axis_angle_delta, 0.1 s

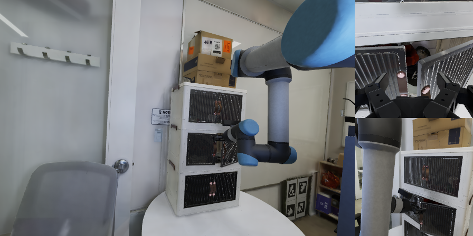R 649 -101 482, 90 -21 -38, -22 -97 0, 80. Camera -68 461 628, 94 -35 -3, -35 -94 6

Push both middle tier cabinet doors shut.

position: 1.6 0.2 0.1; rotation: 0.02 -0.03 1.00 3.4; gripper: 8.0
